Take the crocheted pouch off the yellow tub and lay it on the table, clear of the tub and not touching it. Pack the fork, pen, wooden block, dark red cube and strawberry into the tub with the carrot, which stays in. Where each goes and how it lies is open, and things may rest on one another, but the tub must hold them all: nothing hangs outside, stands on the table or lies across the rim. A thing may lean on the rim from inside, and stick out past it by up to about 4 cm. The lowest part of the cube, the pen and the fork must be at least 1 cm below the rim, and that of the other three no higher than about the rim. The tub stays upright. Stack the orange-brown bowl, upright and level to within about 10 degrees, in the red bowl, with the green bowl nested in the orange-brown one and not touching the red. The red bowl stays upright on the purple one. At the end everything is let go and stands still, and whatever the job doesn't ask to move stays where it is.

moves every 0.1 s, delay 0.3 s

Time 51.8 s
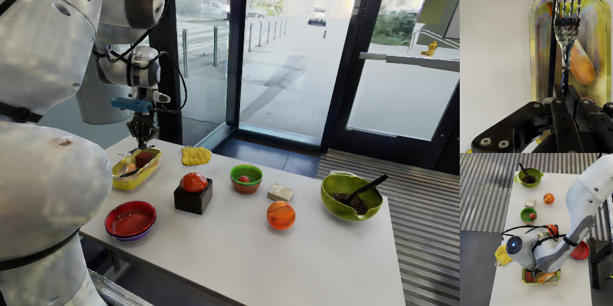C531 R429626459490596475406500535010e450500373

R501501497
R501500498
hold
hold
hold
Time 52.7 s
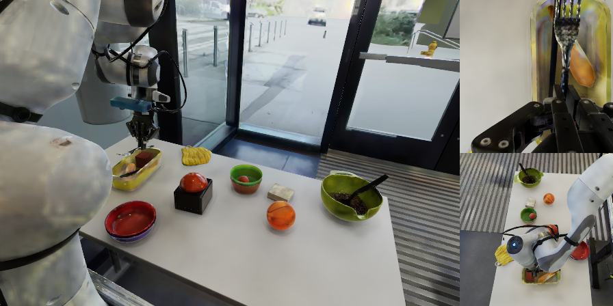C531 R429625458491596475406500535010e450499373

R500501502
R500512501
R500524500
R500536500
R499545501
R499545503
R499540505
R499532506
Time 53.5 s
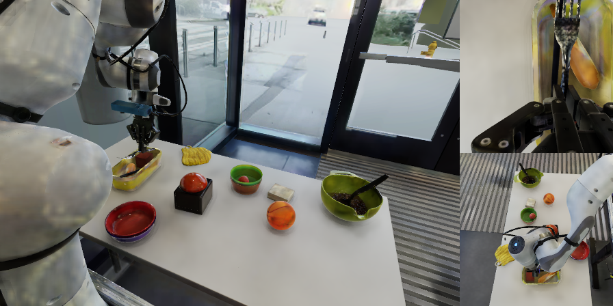C531 R429630457490596475407500536010e450500373

R499524508
R500518509500497498491
R500516510500497498491
R500514511501497498491
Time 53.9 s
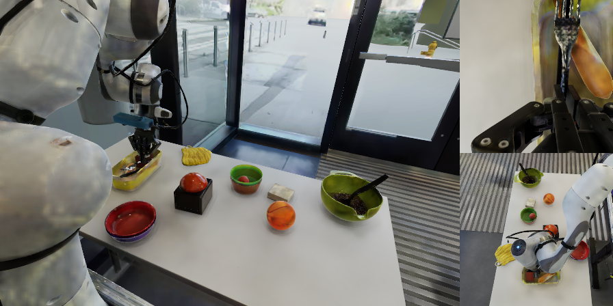C531 R429639456489596475407499537010e451505376

R501512511501497498491
R501511510501497498514
R501510510500497497511
R501510510500497497511
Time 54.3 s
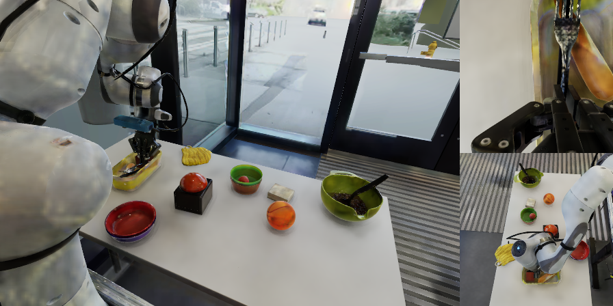C531 R429641456488596475407499537010e451506377

R501510509500497498500
R501510508500497498500
R502508505
R502504503
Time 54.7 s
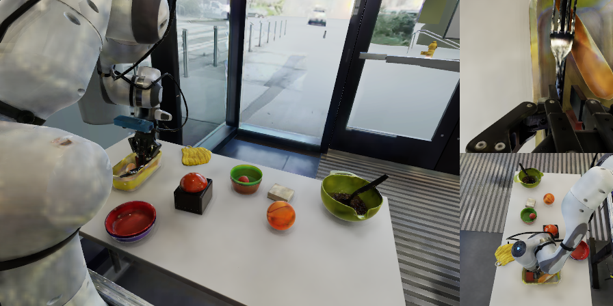C531 R428642457489596475407499537020e451507377

R502500500
R502497499
R501495498
R500480497
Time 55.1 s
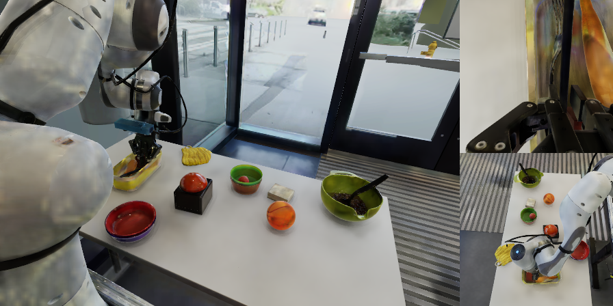C531 R428645459491596475406500535020e450510379

R500465497
R515450493501499499500
R530439489502499499500
R555446480504497499508
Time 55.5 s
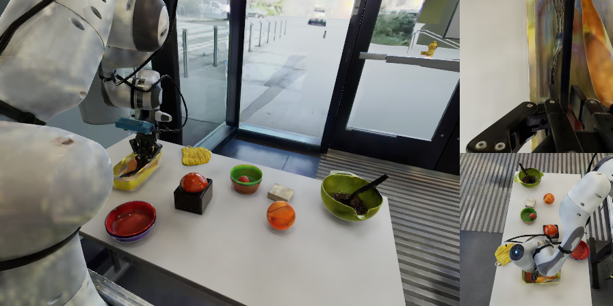C531 R429644459491596475406500534020e450509379

R575458471505496499508
R588473463506495499512
R592483462507495499505
R590490464508494499510
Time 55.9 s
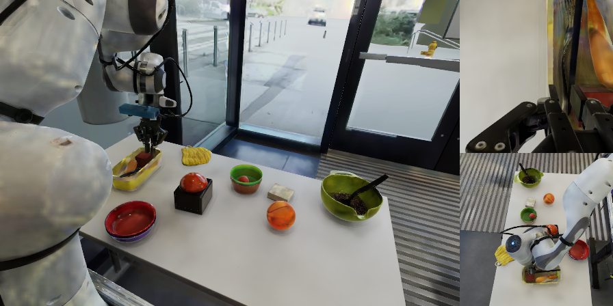C531 R438630461494597477405502533025e452502374

R586493465509494499505
R584495467509494499510
R583495469509494499505
R584497470509494498510
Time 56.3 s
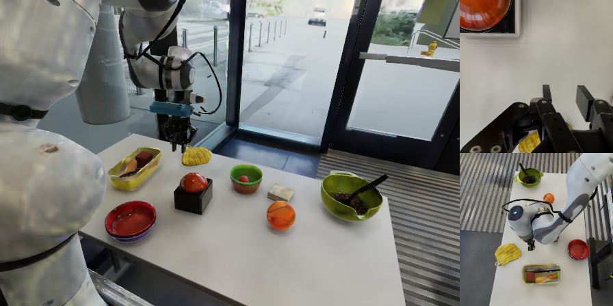C531 R467625453496598482404501528036e460494365

R584499471509494498505
R582503472509494498510
R581507472509494499505
R564514478508495499507
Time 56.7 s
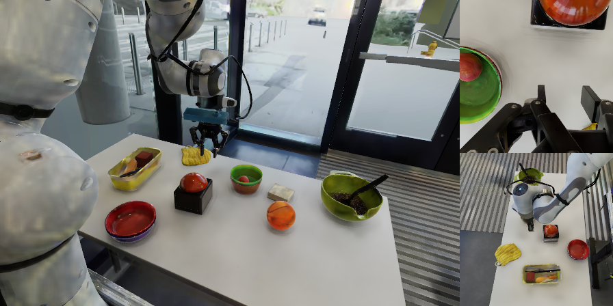C531 R495625446498599489403500522046e468491360

R549521484507496500500
R524520492505498500500
R507515499504499501500
R499508504503500501500
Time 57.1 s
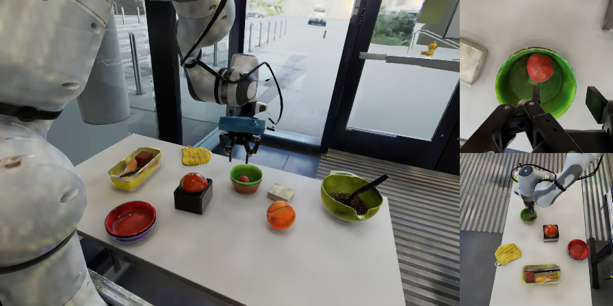C531 R521626438500600495401501517055e476491356

R498502505503500500500
R498500505503500500500
R498501504503500500500
R498501502
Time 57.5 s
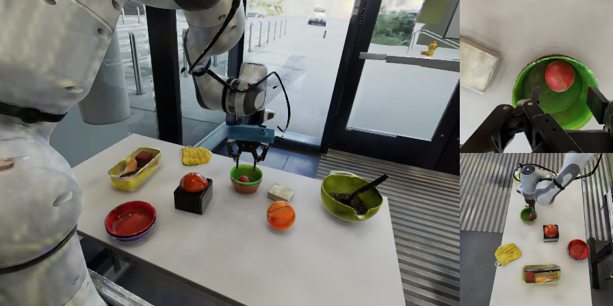C531 R525630436500600496401501516055e479493356

R498502500
R497502499
R497502498
R498501498
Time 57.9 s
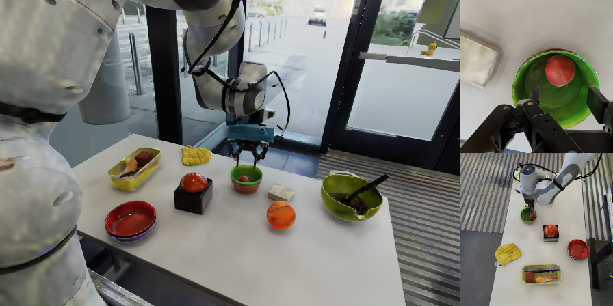C531 R525630438501600498401501515055e479494356

R498500499
hold
hold
hold
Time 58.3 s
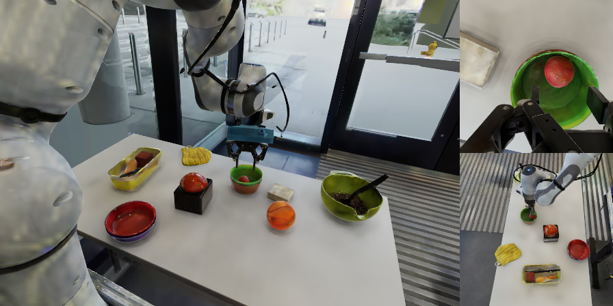C531 R525630438501600498401501515055e479494356

hold
R501504499500512500500
R501510499500524500500
R501520499500525500500
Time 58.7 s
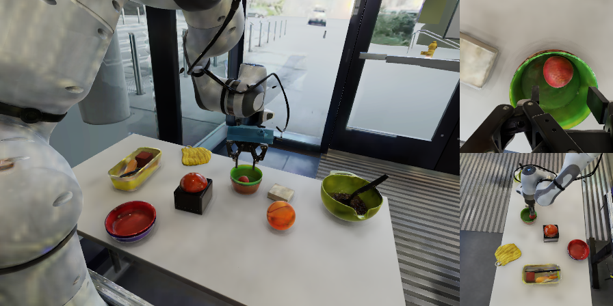C531 R524631438500600499401501515055e479494356

R502529499500521499500
R501537500499513499500
R501542501499508499500
R501536503499504499500
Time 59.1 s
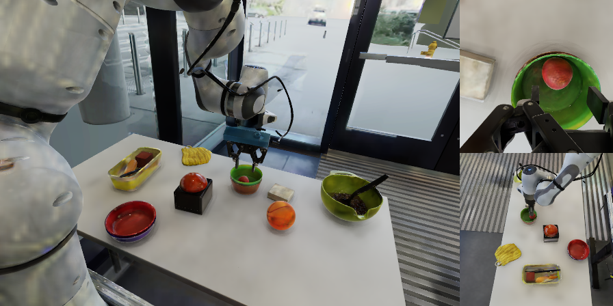C531 R524633437499600500405499532055e480495356

R502529505499503498500
R504517506499503498500
R505508507499502498500
R505503507499502498500
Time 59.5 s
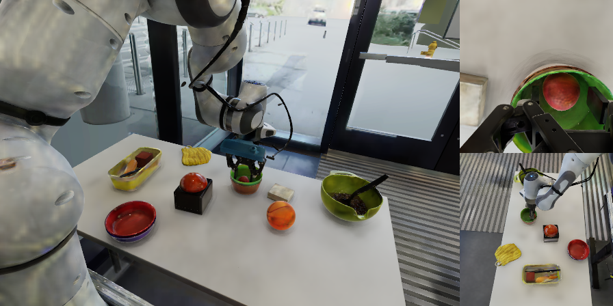C531 R523643436498600500408498539055e482499359

R505501506498502498500
R504502506498502498460
R503503505498502498460
R502503504498501498460
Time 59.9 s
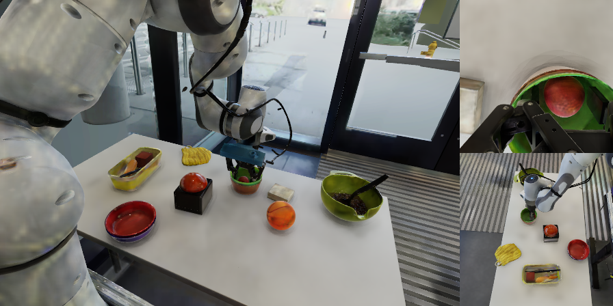C531 R524646436498600501408498539055e483501360

R501503502498501499461
R501503500498500500461
R501503499499500500461
R501503498
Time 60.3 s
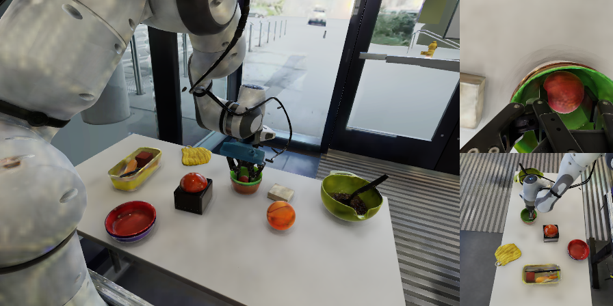C531 R524646437500600500408500540040e482502362

R501503498
R500503498
R500503498
R500490498
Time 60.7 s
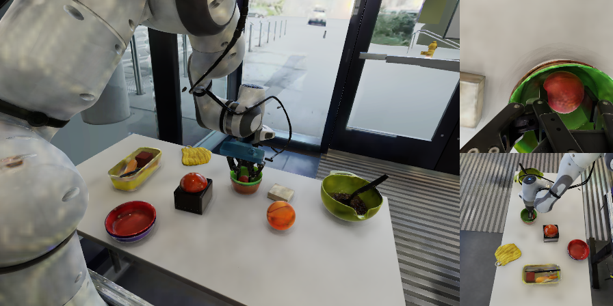C531 R524646438500600499409500541040e481502362

R500478498
R498464498
R496451498500498500490
R473445501500488500490
R451444504500479500490
R427452505500469500490
R415461503499463499490
R410469500499460499490
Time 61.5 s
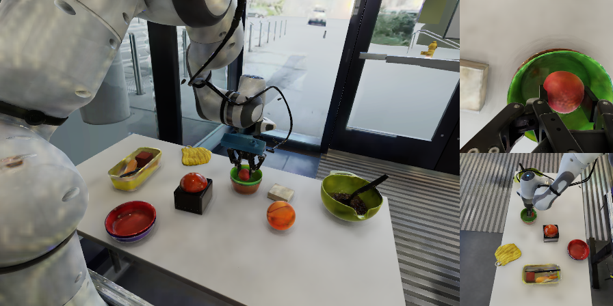C531 R523638441500600499407500537040e479498360

R412474499499458498490
R415477498500458498490
R418479499500458498490
R420481500500458498490
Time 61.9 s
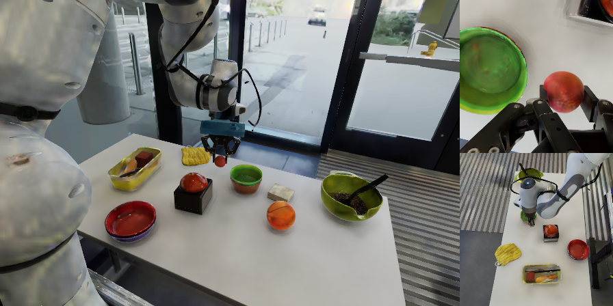C531 R498629447498600500400498504040e472491359

R421482501500458498490
R421484502500457497490
R421485503501457497490
R421488504501457497490
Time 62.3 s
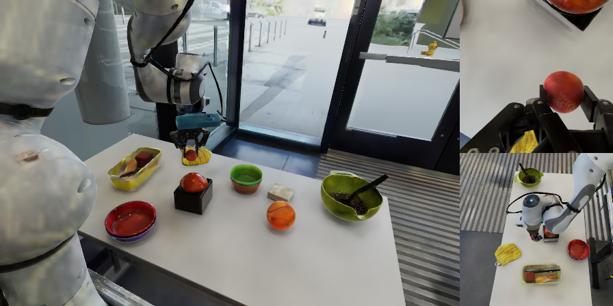C531 R471627451498600499406498465040e465489359

R422492506501457498490
R424498508500458498490
R425503512500459498490
R440510513500466499490
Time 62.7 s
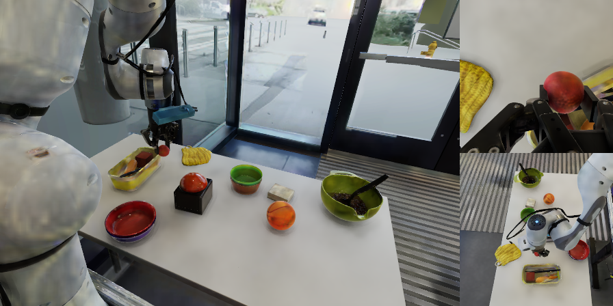C531 R445625454499600499428499430040e458489361

R454515513500473499490
R477512509500482500490
R492506506501489500490
R501499504501493499490
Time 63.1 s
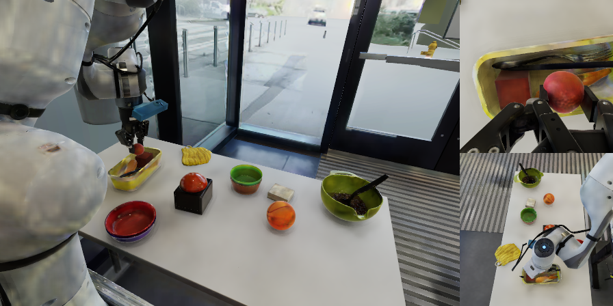C531 R422626456500600499457499409040e453491366

R504494503501495499490
R504492502501495499490
R503492501501495499490
R503493499501496499490
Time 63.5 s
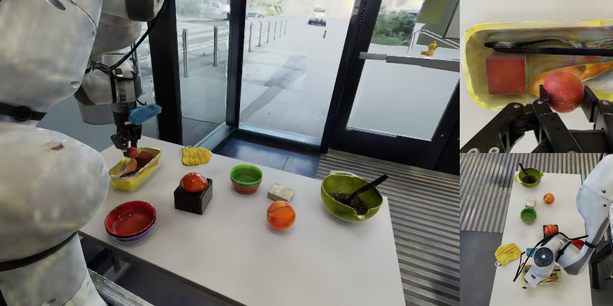C531 R418631458500600499465499406040e452496369

R502494498
R501495497
R501496496
R501496496
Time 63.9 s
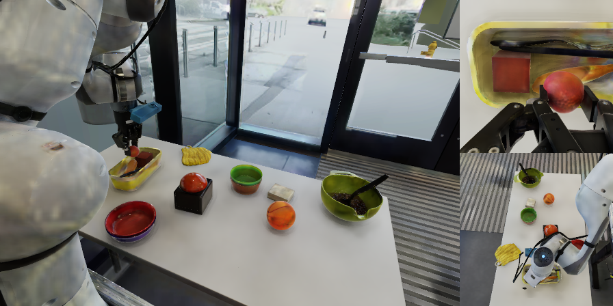C531 R418630459500600500468500405040e452496369

R501497496
R501498496
R500499496
R500500497
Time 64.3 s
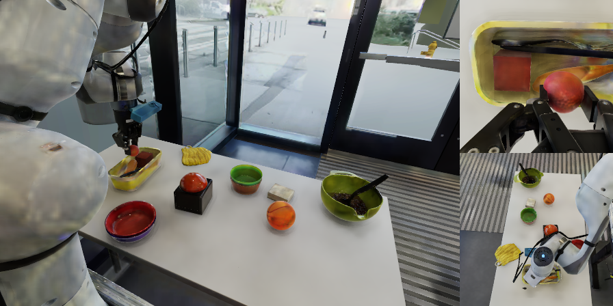C531 R418629459500600500469500405040e453495369

hold
hold
hold
hold
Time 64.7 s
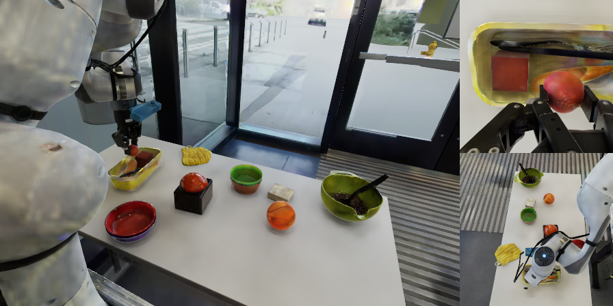C531 R418629458501600500470500405040e453495368

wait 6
R493504490
R487508478
R480514465
R476517456
R481523465
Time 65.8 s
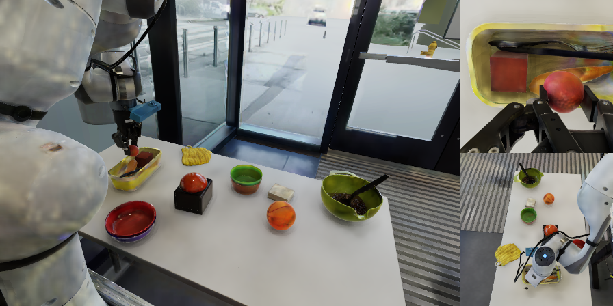C531 R418629457501600500469500405040e452494368

R488527477
R497525490
R500524499
R499521503
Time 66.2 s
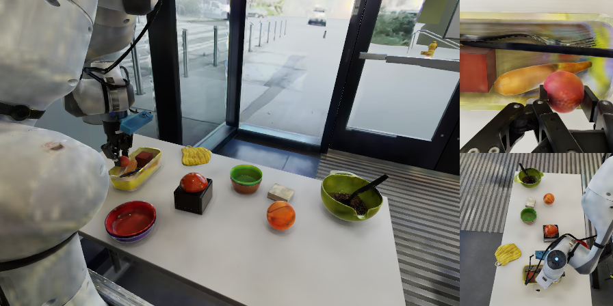C531 R412635446500600499469499405040e451493368

R496520504
R495517505
R494513505
R495510506501500500514
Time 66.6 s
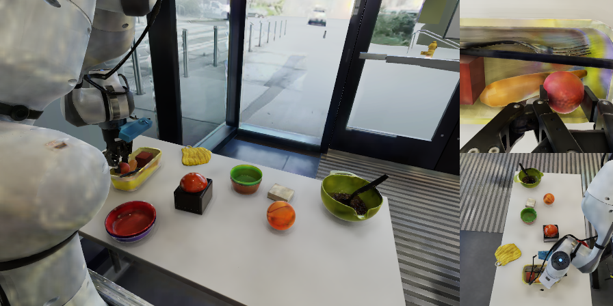C531 R413640444501600499469500405040e450494368

R495509507501500500509
R495508507501500500509
R495509506
R495508506
